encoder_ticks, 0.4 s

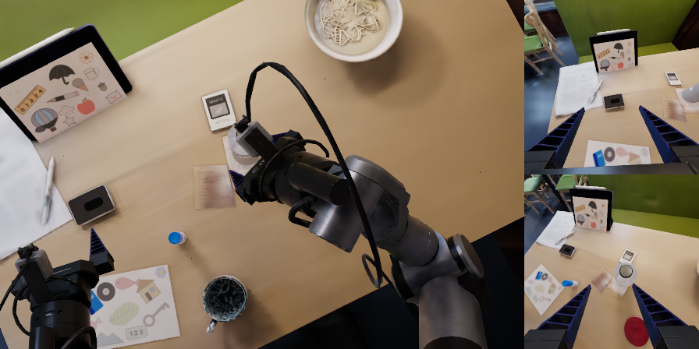R joints -30 -28 5 -128 -40 98 -73, 434 -136 230, 57 35 -75, 40 -91 -12, 78. L joints -7 8 7 -137 14 83 92, 436 227 207, 80 -10 -60, -13 -99 0, 103. Camera 292 -98 1172, 11 -5 -99, -42 -91 0
1704,1727,2101,596,1597,3159,1212,78,1968,2142,2130,490,2203,2991,3099,103

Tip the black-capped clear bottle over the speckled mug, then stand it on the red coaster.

1794,1686,2130,530,1659,3100,1223,103,1968,2142,2130,490,2203,2991,3099,103
